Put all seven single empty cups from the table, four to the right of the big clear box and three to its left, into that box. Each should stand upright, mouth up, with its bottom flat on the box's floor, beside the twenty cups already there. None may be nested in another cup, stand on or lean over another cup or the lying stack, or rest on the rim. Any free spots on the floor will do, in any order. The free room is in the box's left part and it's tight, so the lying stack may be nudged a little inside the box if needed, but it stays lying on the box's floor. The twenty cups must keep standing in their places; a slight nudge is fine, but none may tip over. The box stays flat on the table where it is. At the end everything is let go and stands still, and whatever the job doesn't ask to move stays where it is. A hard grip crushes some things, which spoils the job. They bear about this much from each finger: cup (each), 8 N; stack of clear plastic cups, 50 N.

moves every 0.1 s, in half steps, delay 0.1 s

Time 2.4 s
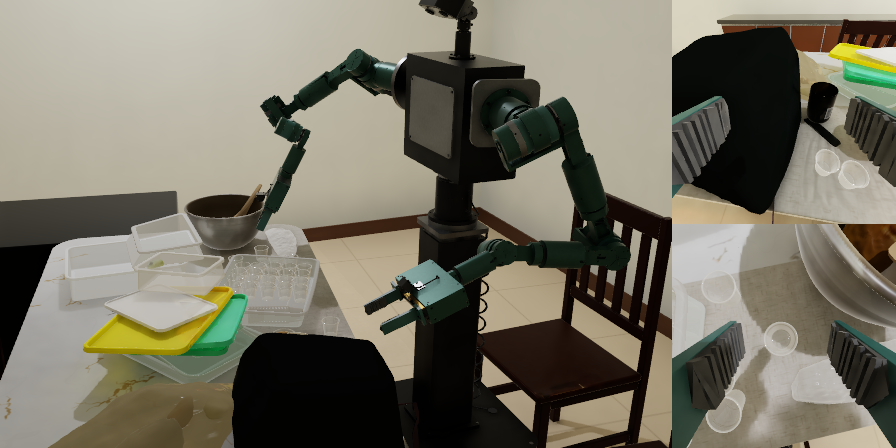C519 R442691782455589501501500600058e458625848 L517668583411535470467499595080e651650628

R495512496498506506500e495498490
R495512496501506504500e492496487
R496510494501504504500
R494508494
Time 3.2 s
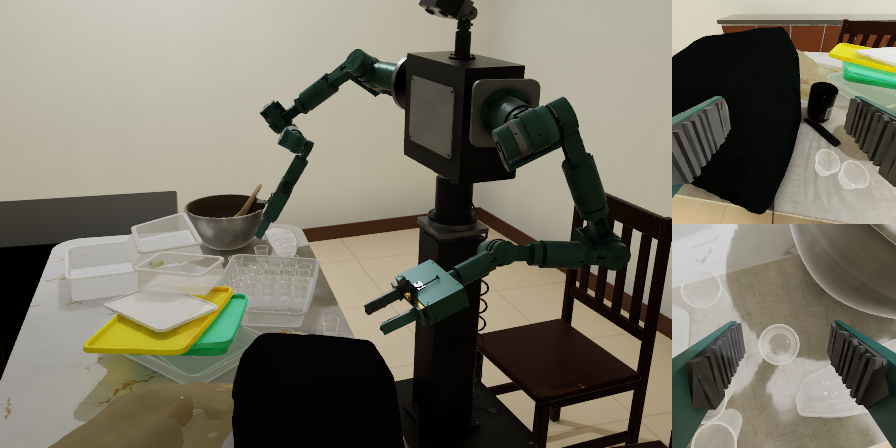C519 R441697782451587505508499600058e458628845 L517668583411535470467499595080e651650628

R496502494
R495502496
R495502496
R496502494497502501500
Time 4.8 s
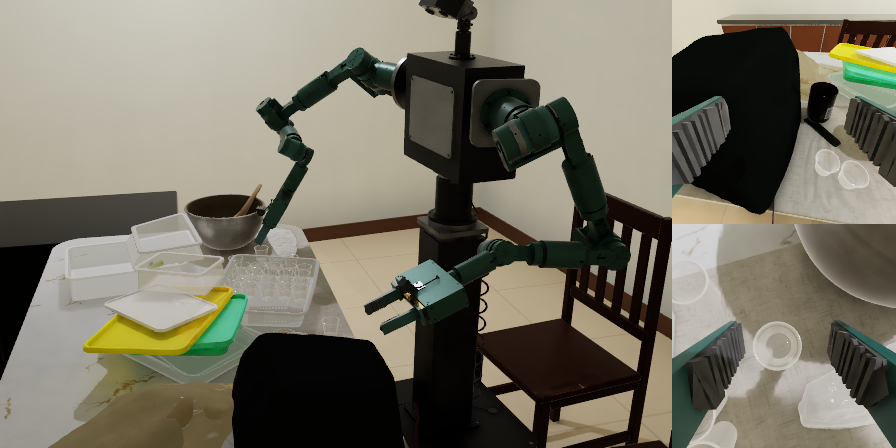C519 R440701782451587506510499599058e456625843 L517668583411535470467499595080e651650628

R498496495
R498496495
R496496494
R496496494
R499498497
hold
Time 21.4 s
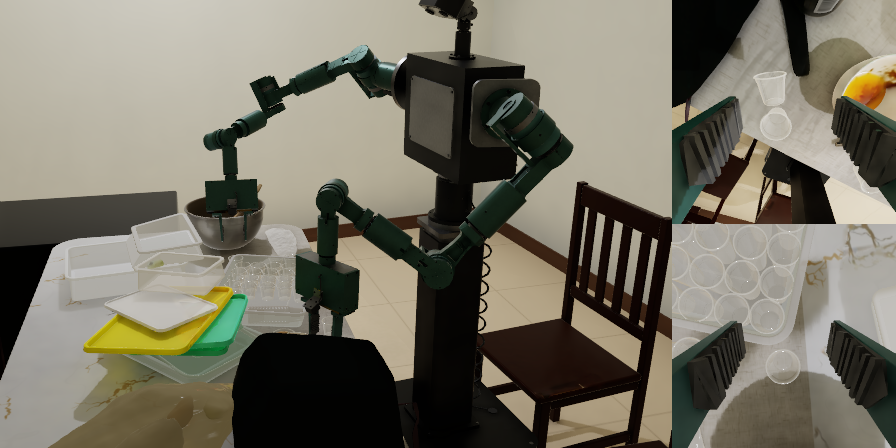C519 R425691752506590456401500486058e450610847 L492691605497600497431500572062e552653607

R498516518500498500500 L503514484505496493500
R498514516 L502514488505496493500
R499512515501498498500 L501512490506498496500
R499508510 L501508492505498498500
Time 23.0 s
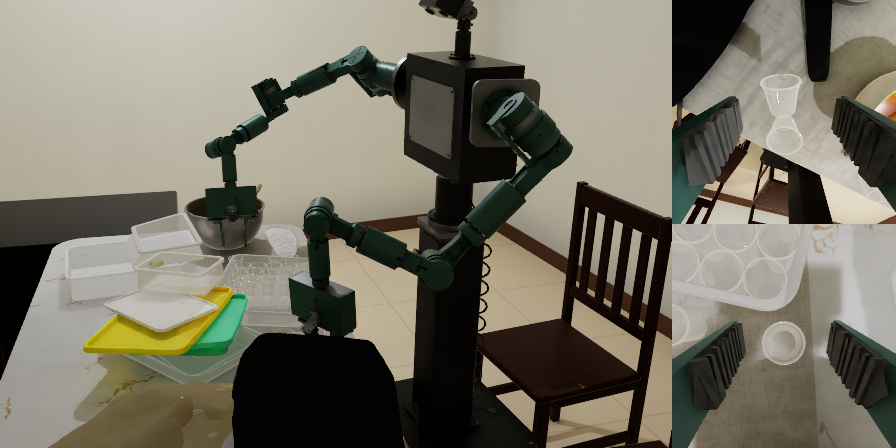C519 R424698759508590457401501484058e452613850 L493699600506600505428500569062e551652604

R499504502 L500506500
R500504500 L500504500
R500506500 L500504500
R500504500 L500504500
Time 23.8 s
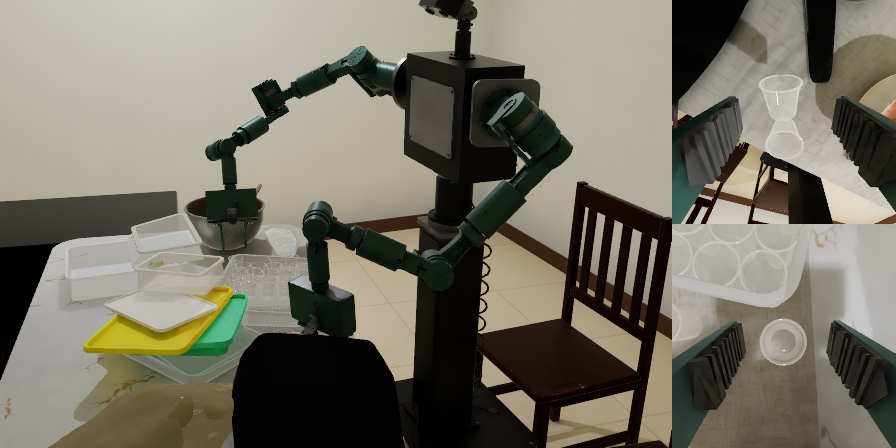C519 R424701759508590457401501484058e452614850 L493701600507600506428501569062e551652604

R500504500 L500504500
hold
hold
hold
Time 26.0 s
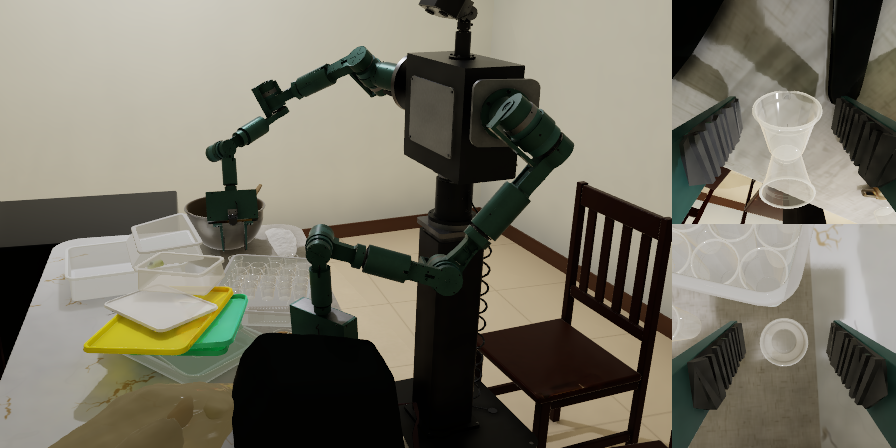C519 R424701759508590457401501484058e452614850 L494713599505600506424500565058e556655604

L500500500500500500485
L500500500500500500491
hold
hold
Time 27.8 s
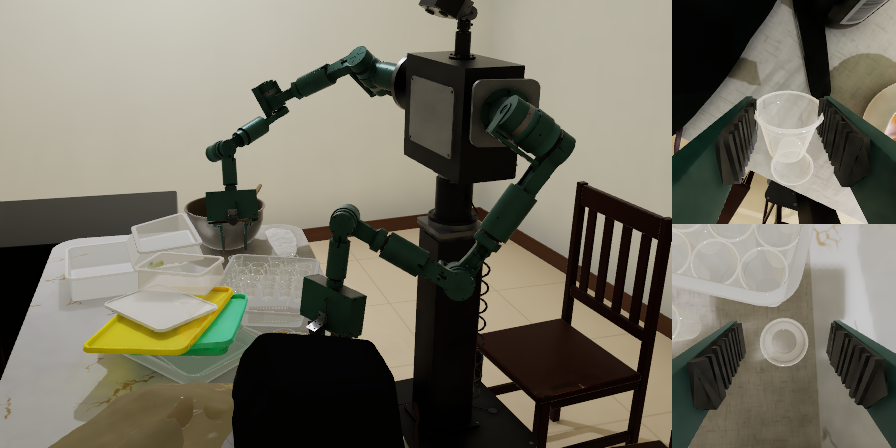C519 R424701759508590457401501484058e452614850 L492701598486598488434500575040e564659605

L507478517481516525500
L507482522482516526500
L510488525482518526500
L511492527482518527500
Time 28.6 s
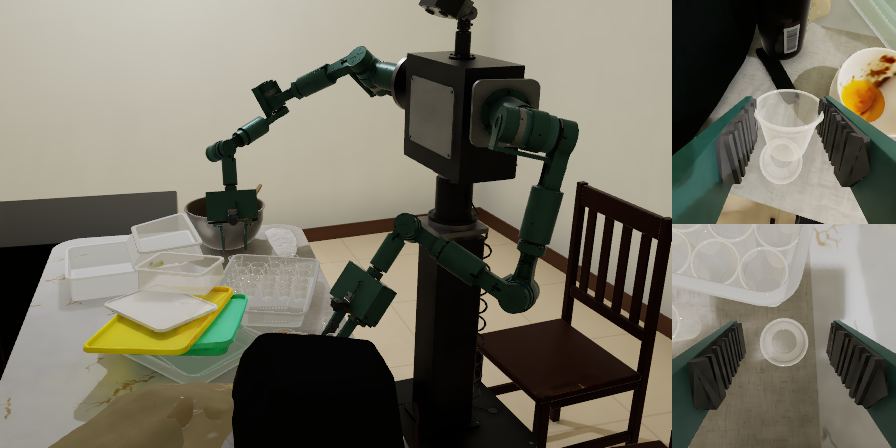C519 R424701759508590457401501484058e452614850 L495695608444578473457500590040e595665603

L513500528487516529500e592492492
L513500528487516529500e589488494
L513498530489518530500
L513500530490518528500
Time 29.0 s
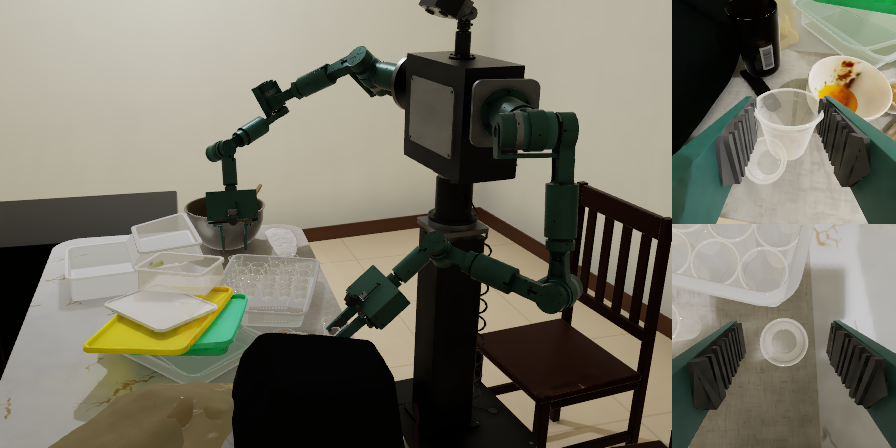C519 R424701759508590457401501484058e452614850 L497694615424560475468499595040e614663600

L515500529490518528500
L513498530491518531500
L513502528491518531500
L513502530494518530500
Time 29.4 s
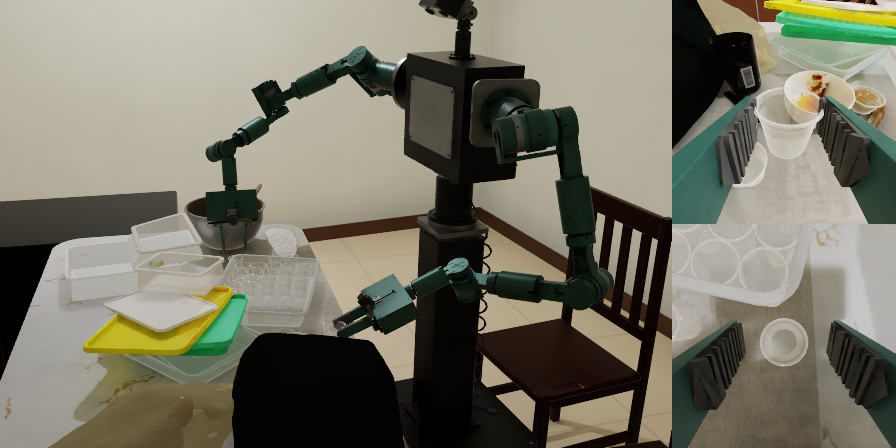C519 R424701759508590457401501484058e452614850 L499694621409539483481499598040e625659595

L511504527493514525500
L509508522496510518500
L506508519497508514500
L503504510497504508500
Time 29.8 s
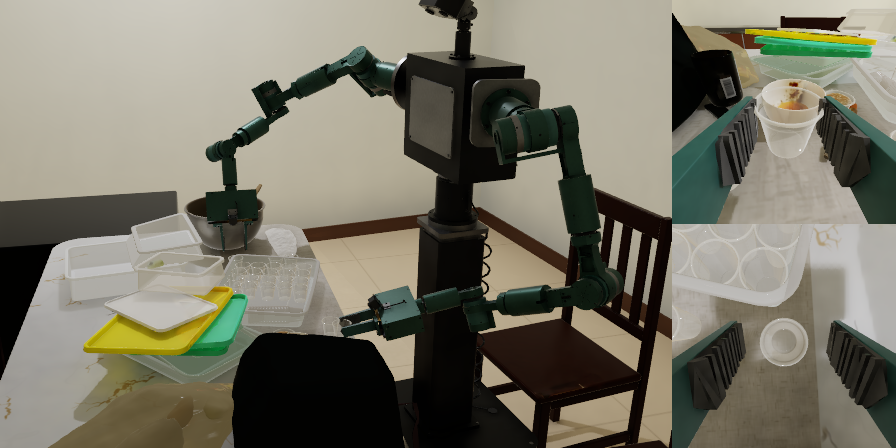C519 R424701759508590457401501484058e452614850 L502695627403523491491499600040e627657591

L501506504
L501510504
L501510504
L501508503
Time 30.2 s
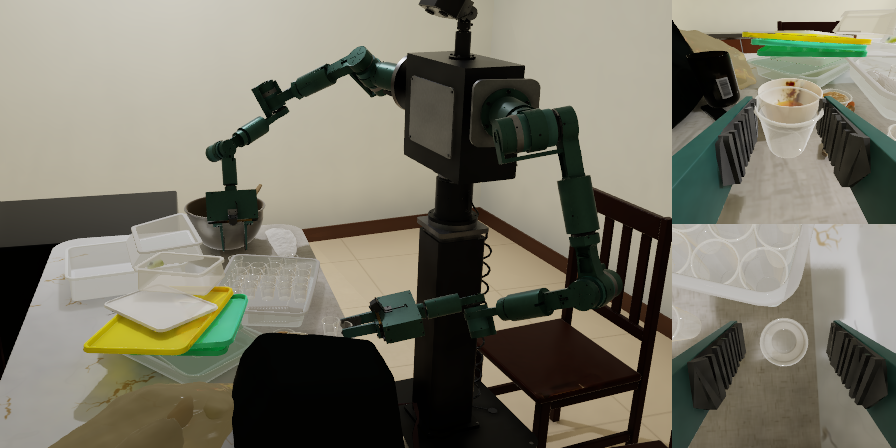C519 R424701759508590457401501484058e452614850 L502697628402520492492500600040e625657591

L502504501
L500506500
L500508500
L500508500
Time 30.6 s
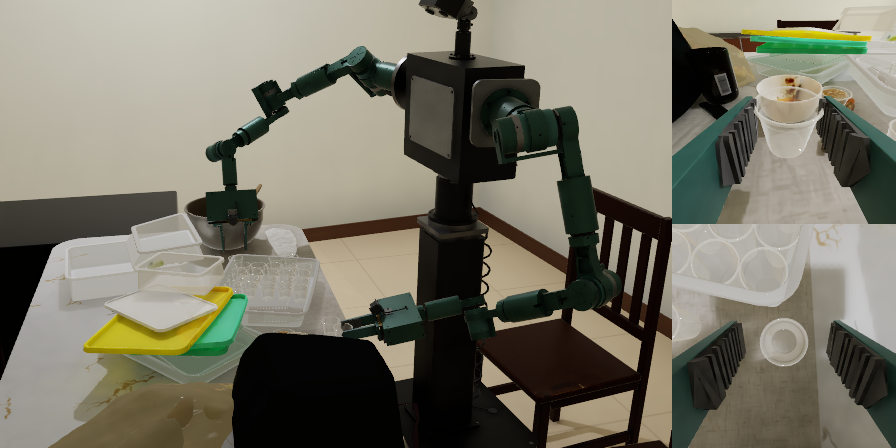C519 R424701759508590457401501484058e452614850 L502699628402520492492500600040e625657591

L500504500
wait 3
L500506500501502498500
L500512500501502496500
L500516500499500496500
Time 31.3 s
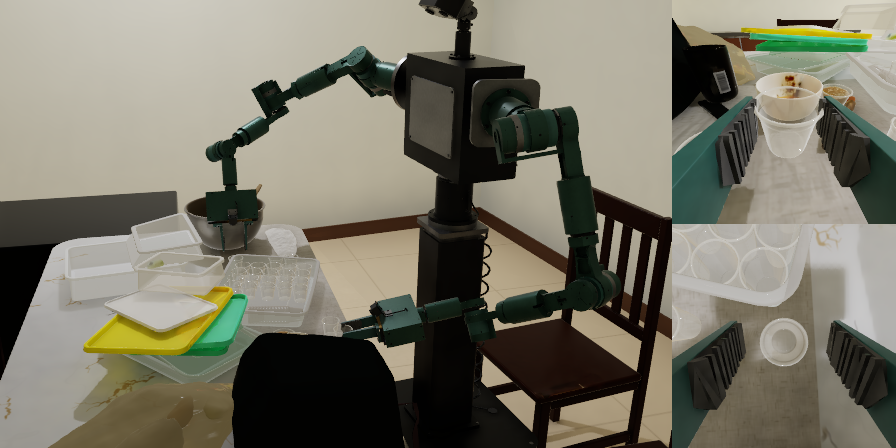C519 R424701759508590457401501484058e452614850 L502700628402521492492500600040e624658591

L500520500
L500530500
L498538499
L500530500
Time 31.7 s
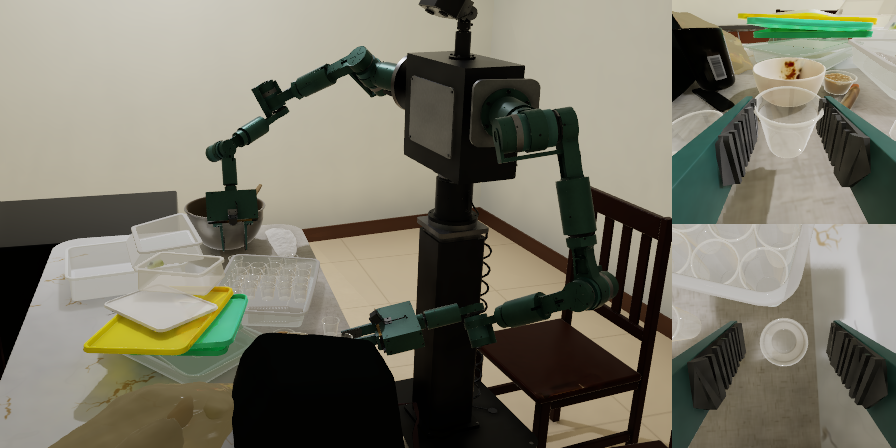C519 R424701759508590457401501484058e452614850 L502706628403523493493500600040e623658591

L500520500
L500512500
L498508499
L500504500
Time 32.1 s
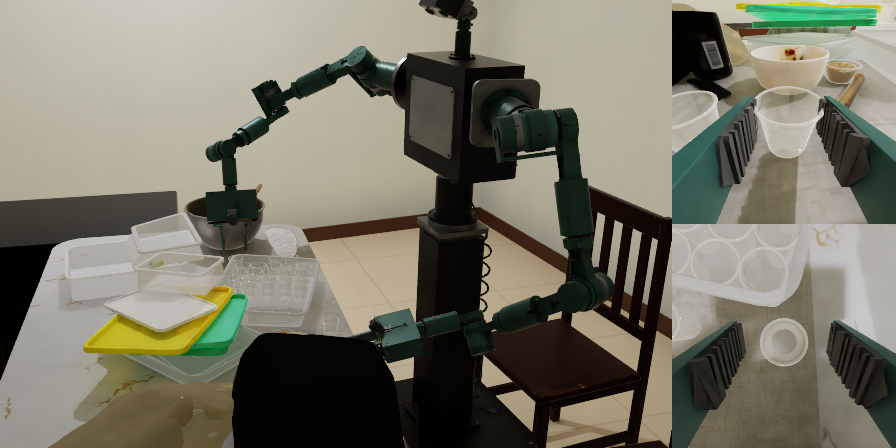C519 R424701759508590457401501484058e452614850 L502710628403523493493501600040e621659592

L500502500
L500502500501500498520
L500500500501500498520
L500500500500500500512
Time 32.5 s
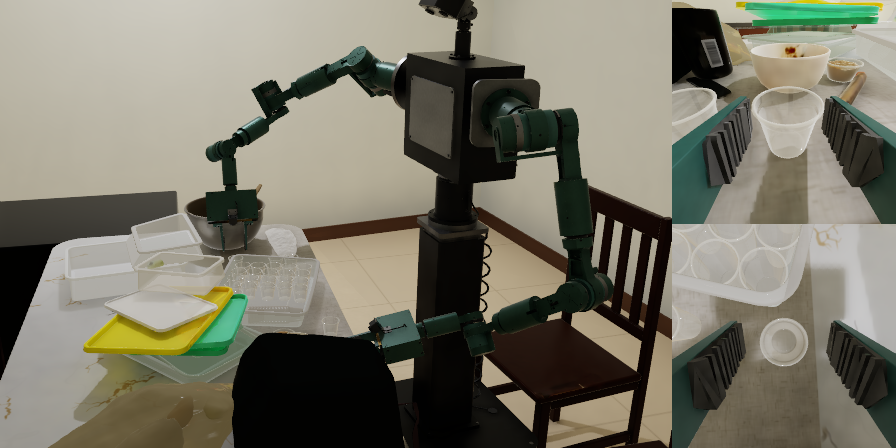C519 R424701759508590457401501484058e452614850 L502710628403523492492501600053e621659592

hold
hold
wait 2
L500496500501500485500
L502488501504500472500
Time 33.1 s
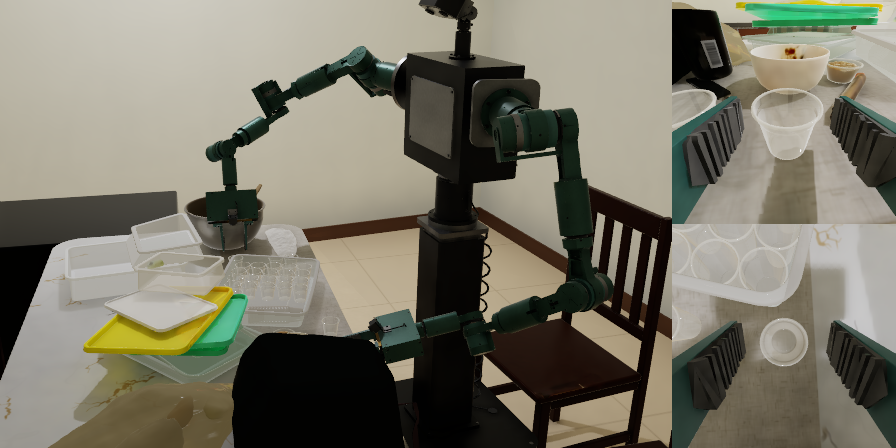C519 R424701759508590457401501484058e452614850 L502710628404525492492501600060e621659592

L503486503505500468500
L502490501506500466500
L502490501506498466500
L502494501506498466500e473510505
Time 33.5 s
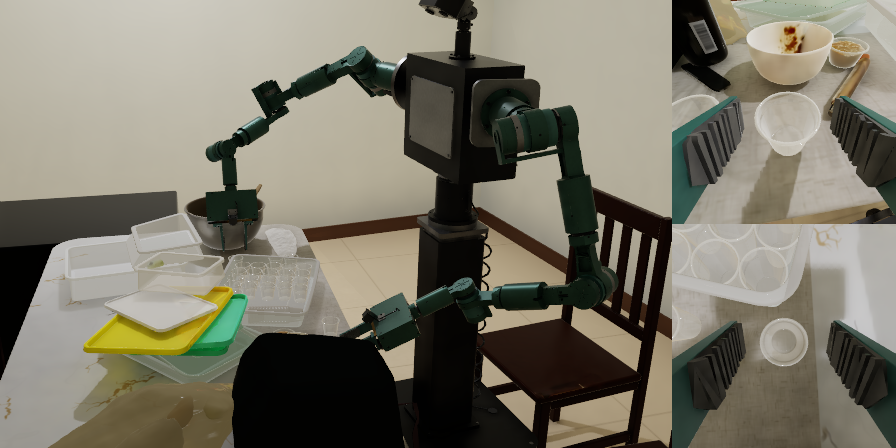C519 R424701759508590457401501484058e452614850 L503708628413548493493502600060e626659595

L499490502506498466500
L499492504506498466500
L495488502505500468500
L497488501506500466500
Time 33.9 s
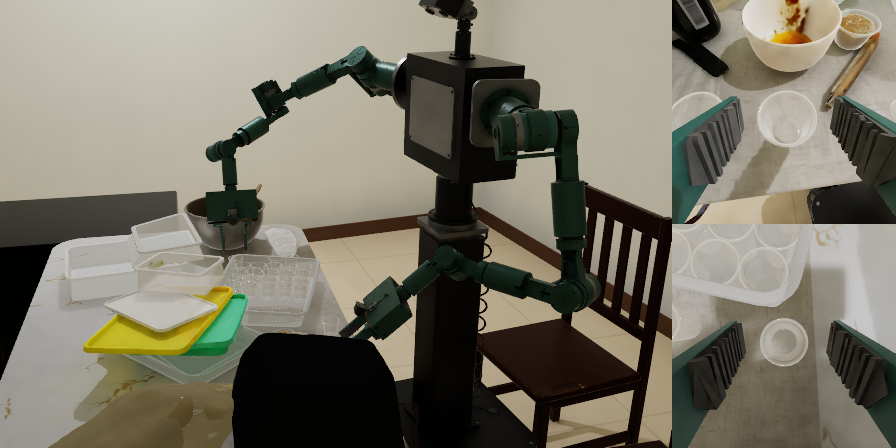C519 R424701759508590457401501484058e452614850 L503706628428569494493501600060e615661595

L496488501503500467500
L493488502503500467500
L493486502503500469500
L489480502504500472500
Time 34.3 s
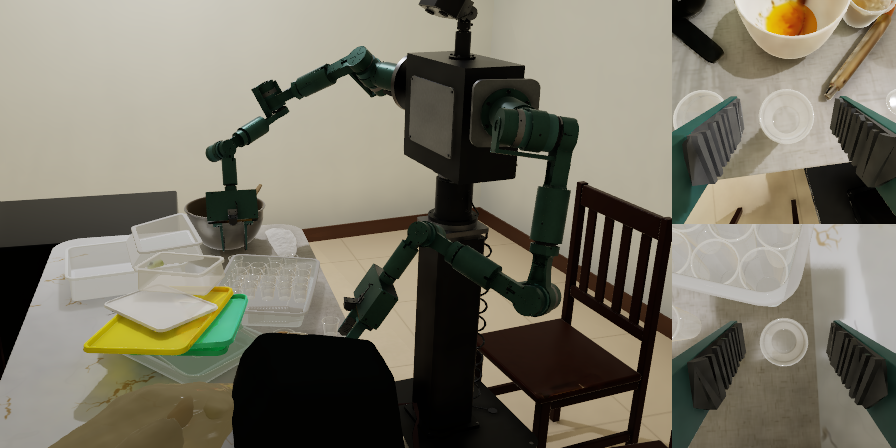C519 R424701759508590457401501484058e452614850 L502704628448586496493500600060e598664597

L493488502501500485500
L495494502e492502512
L500500500
hold
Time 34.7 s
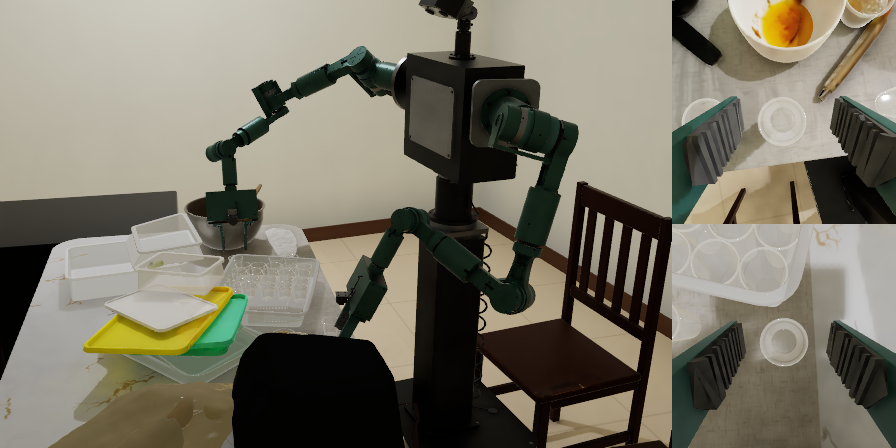C519 R424701759508590457401501484058e452614850 L501701629456590497493500600060e588664599

hold
hold
L503504499
L504510495
L504516495
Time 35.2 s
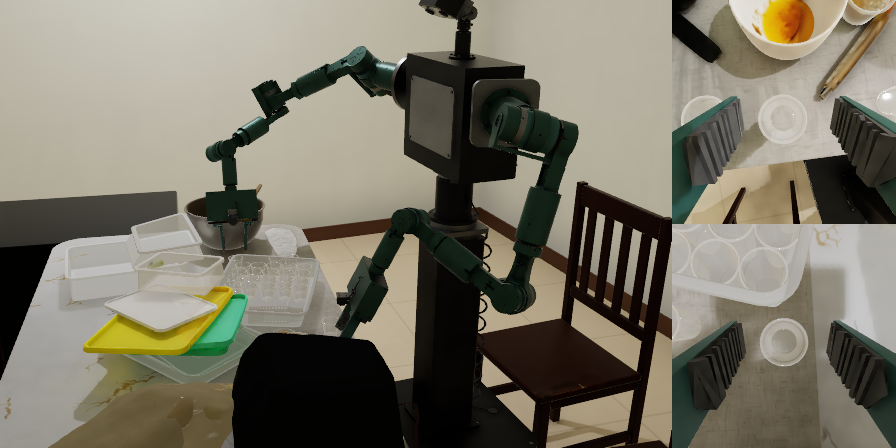C519 R424701759508590457401501484058e452614850 L501702629456590497493500600060e589664600

L501518496
L501524498
L501530498
L503524499
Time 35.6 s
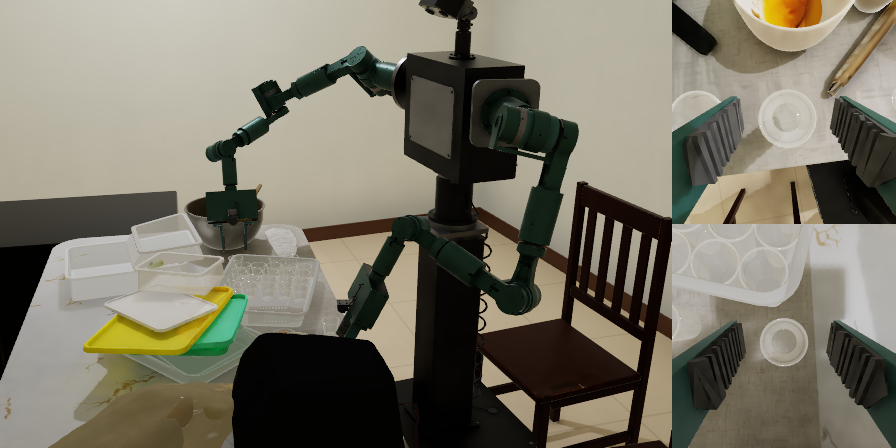C519 R424701759508590457401501484058e452614850 L502707628456590497493500600060e591664599

L502516501
L500512500
L500508500
L500504500501500498484
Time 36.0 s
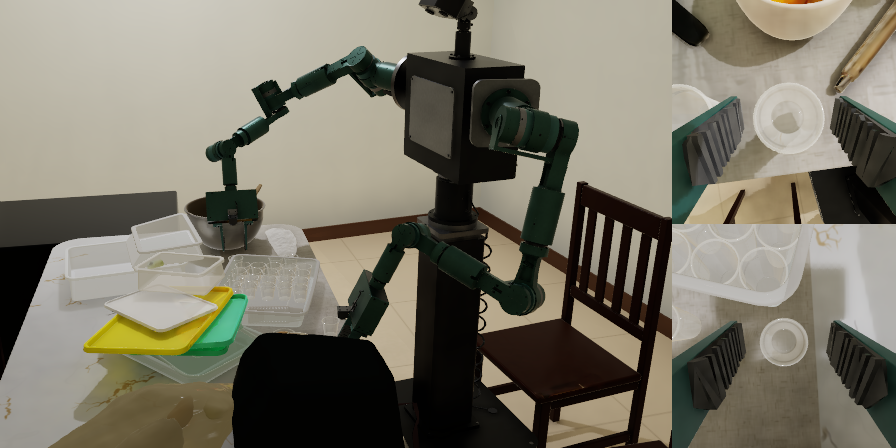C519 R424701759508590457401501484058e452614850 L502710628456590497493500600060e593664598

L500504500501500498484
L500502500500500500486
L500500500500500500492
hold
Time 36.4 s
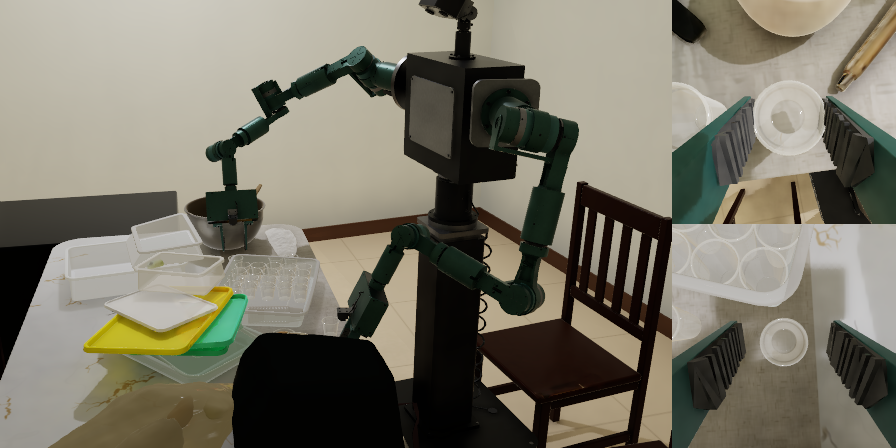C519 R424701759508590457401501484058e452614850 L502711628457590497493500600041e592664598

hold
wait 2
L499484502
L496468505
L484464522
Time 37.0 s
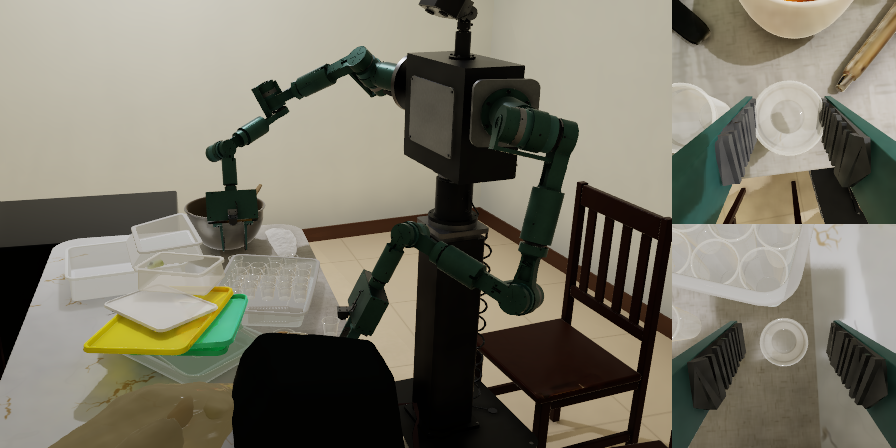C519 R424701759508590457401501484058e452614850 L502709628457590497493500600040e591664599

L473462539500504500500
L466454554500510500500
L460450560500514500500
L455446567499516502500
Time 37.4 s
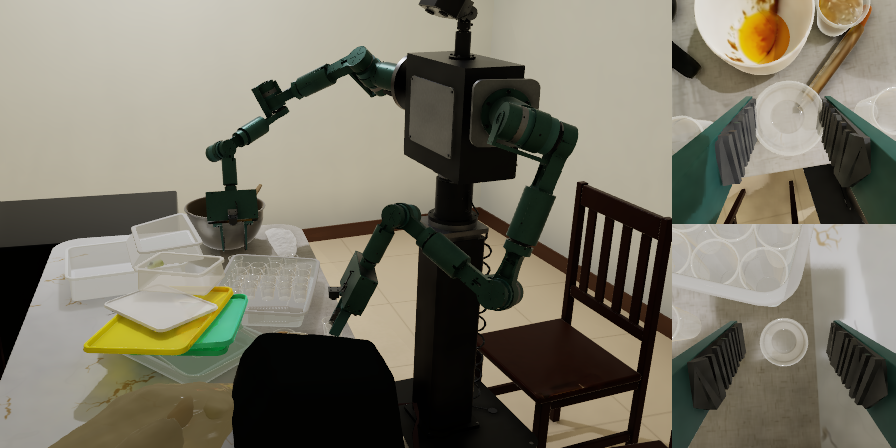C519 R424701759508590457401501484058e452614850 L496700637457590499497500600040e580663605

L454444569499518502500e431486552
L460448564502516501500e435482551
L464452559502514501500
L471462547500512500500
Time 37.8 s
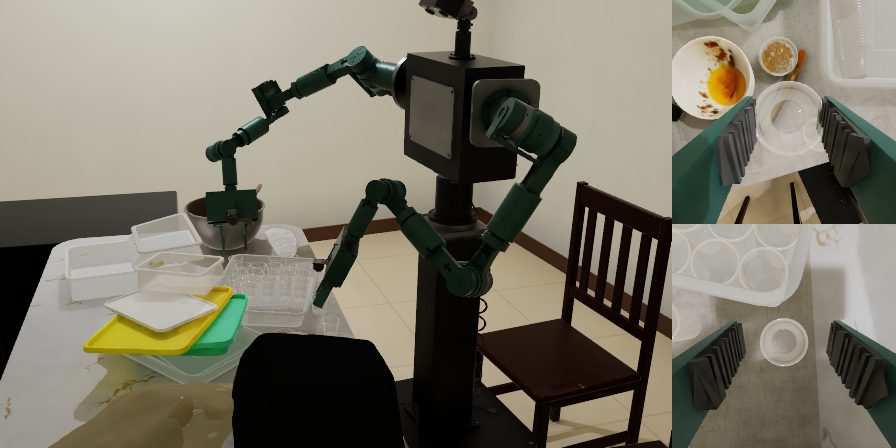C519 R424701759508590457401501484058e452614850 L487688651457590505510500600040e566660614

L477470534500508500500
L488486517
L496496505
hold
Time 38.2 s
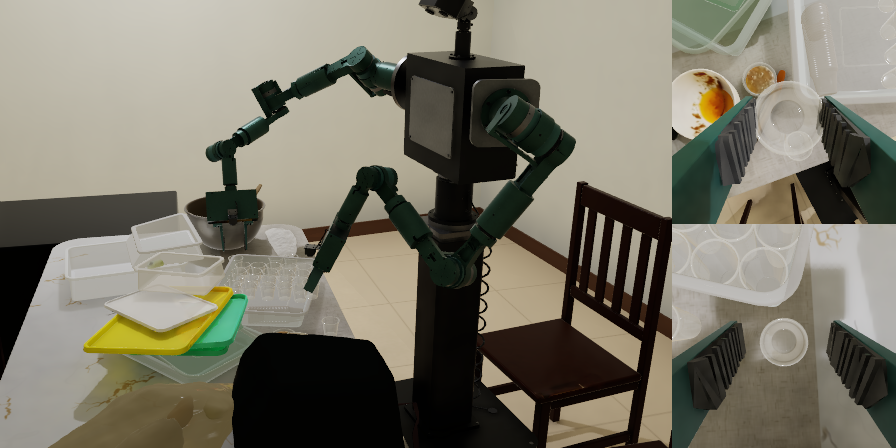C519 R424701759508590457401501484058e452614850 L483683657457590507515499599040e559657618

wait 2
L491500514500504500500
L481500529499506502500
L471502545499508502500
L463506555500512500500
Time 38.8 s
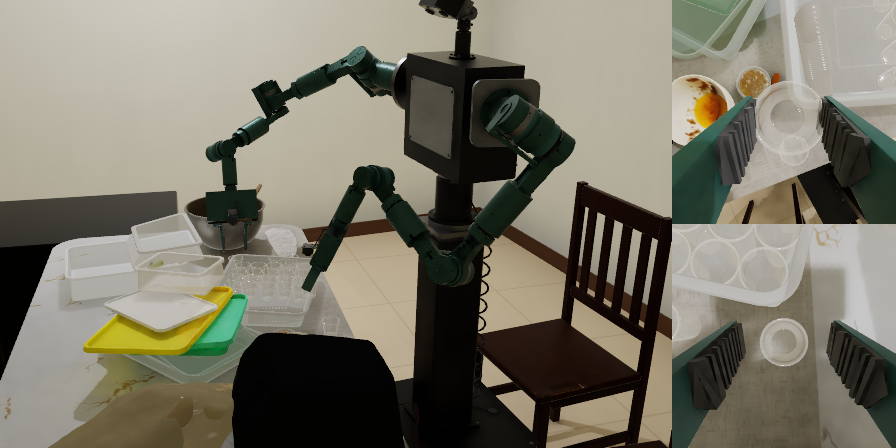C519 R424701759508590457401501484058e452614850 L480684661457590507518500598040e557656620

L462506559500512500500
L475502540500508500500
L475502540500508500500e471480504
L467506552500510500500e462472510
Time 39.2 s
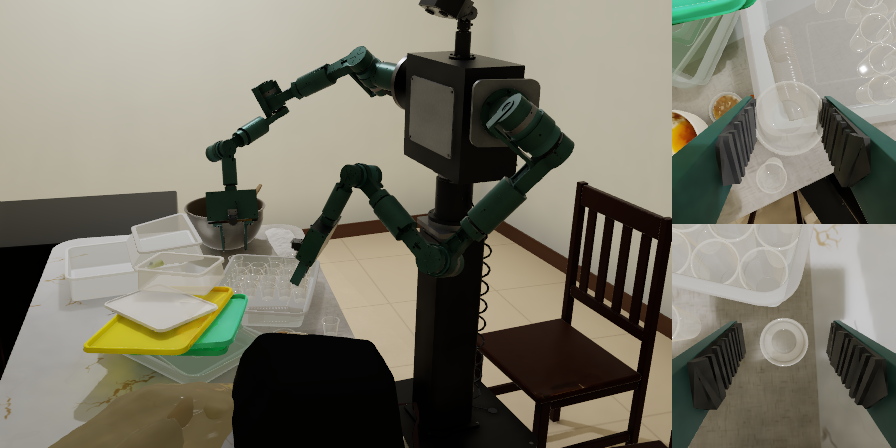C519 R424701759508590457401501484058e452614850 L474685672458590511525500597040e551653625

L461506556500512500500
L473504539500508500500
L475502540500508500500
L469506553500512500500e466468518
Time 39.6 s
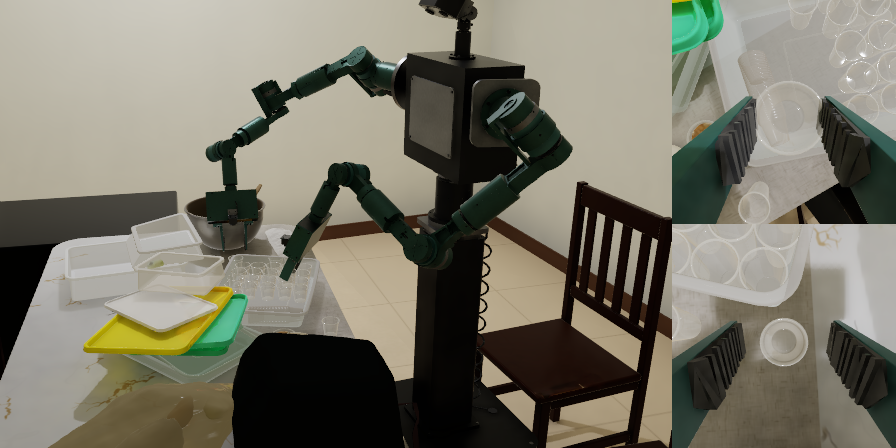C519 R424701759508590457401501484058e452614850 L467687681459590514532500595040e544647629

L464506559500512500500e462462518
L473502539500508500500
L479506529499506502500
L480512531
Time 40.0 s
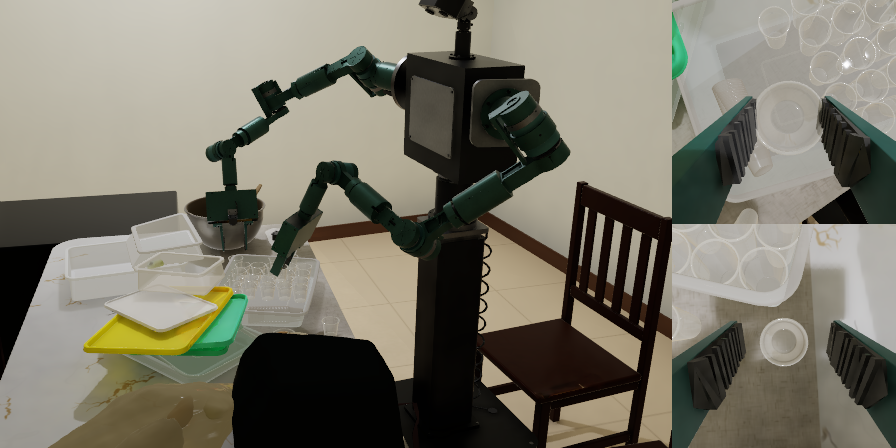C519 R424701759508590457401501484058e452614850 L461688691460590516539500592040e538641633

L488508521500502500500e481480500
L493512514e482482491
L490520511500502500500
L493512508
